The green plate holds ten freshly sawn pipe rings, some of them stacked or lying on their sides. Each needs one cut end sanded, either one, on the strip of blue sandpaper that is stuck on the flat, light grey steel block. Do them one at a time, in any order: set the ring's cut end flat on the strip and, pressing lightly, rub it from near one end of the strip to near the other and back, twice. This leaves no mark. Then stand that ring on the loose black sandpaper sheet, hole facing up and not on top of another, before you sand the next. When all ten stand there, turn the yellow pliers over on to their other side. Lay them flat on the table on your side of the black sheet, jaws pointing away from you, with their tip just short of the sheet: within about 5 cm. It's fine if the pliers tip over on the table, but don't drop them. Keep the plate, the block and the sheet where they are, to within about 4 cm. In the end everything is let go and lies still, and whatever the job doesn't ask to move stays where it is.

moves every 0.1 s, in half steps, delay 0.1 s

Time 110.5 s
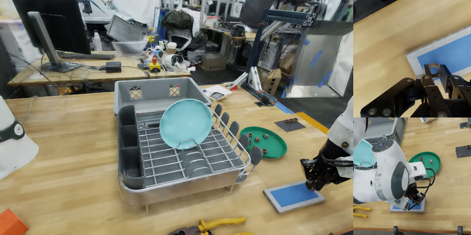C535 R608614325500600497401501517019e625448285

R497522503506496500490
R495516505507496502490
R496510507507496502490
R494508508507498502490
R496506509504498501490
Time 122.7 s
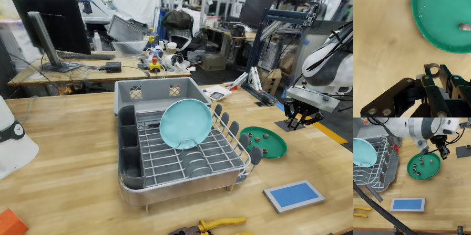C535 R622604387499600503433498574019e624458301

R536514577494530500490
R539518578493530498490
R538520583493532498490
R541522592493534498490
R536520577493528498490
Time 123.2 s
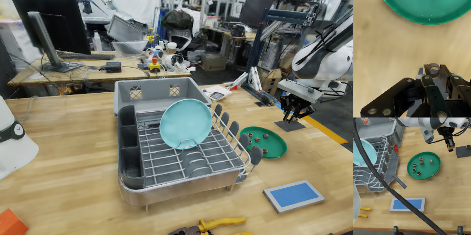C535 R625606401499600502446498584019e623466309

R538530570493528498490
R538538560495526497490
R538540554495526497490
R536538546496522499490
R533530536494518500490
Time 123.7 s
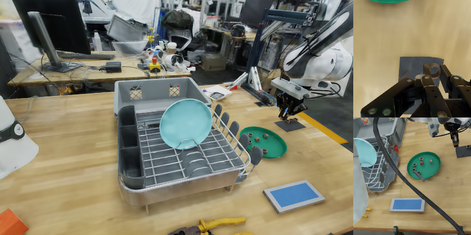C535 R628611413500600502459498591019e623475316

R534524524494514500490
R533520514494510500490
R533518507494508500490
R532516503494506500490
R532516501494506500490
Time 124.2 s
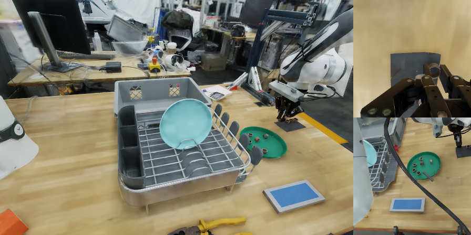C535 R630616416500600502463498593019e623481320

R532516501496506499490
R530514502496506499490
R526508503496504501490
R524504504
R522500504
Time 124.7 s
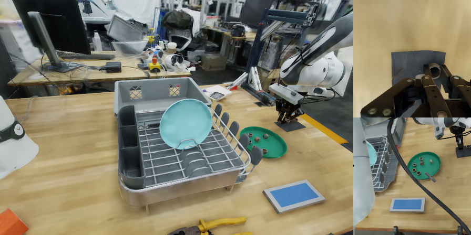C535 R632619416500600501463499593019e623483321

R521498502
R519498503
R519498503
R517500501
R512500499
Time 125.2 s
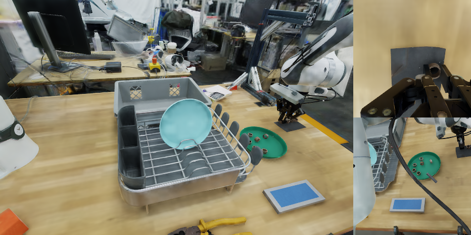C535 R634619417500600501464499593019e624483321

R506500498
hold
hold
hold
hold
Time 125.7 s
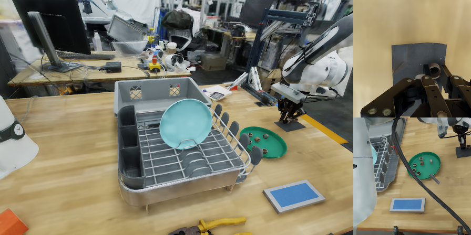C535 R635619417499600500465500594019e625484322

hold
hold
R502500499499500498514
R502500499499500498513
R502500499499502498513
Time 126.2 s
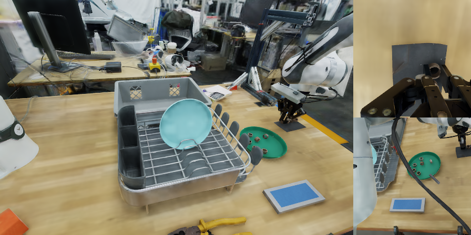C535 R635619417500600500464500593022e625484322

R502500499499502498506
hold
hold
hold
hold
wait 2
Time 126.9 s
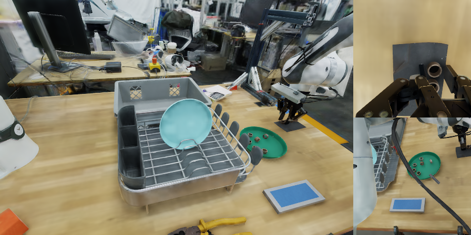C535 R635619417500600500465500594032e625484322

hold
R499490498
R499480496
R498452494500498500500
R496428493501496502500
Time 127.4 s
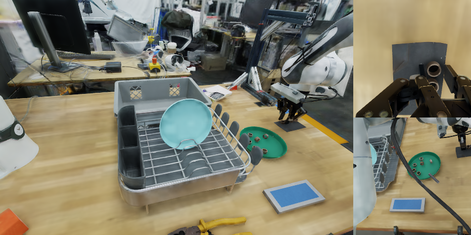C535 R635619417501600500465501594032e625483321

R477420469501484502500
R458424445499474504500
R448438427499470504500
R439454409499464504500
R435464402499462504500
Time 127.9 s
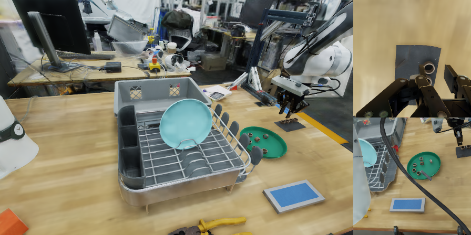C535 R630609415502600500456501590032e623476317

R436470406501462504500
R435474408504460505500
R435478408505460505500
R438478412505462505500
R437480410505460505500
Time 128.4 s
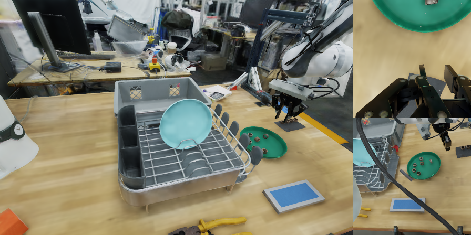C535 R619607401502600498438503579032e620468310

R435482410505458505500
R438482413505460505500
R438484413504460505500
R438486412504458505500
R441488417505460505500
